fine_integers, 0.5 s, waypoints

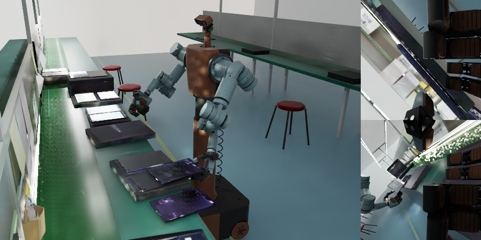R 412 -155 176, 17 98 0, -25 4 97, 43, tips -74 -72 109, -81 -126 117, -57 -135 114, -14 -82 62, 5 -92 52. L 313 469 40, 92 -22 32, 38 28 -88, 41, tips -74 77 106, -77 126 112, -55 141 112, -12 83 62, 8 92 53. Base. Camera 982 1874 858, -37 -86 -34, -92 39 0
41179,-15462,17564,-871,20276,19817,4267,-7355,-7246,10890,-8106,-12649,11673,-5691,-13497,11365,-1418,-8179,6196,545,-9161,5202,31274,46909,4000,-6255,11917,-12418,4126,-7415,7708,10579,-7652,12593,11222,-5514,14121,11206,-1216,8309,6236,834,9159,5253,0,0,0

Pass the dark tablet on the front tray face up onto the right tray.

41177,-15458,17563,-865,20278,19820,4332,-7361,-7315,10835,-8107,-12651,11673,-5666,-13437,11349,-1417,-8164,6160,544,-9155,5186,33741,47438,4166,-6218,11873,-12378,4397,-7441,7718,10578,-7623,12524,11201,-5513,14118,11206,-1216,8308,6234,834,9168,5283,3,8,-4
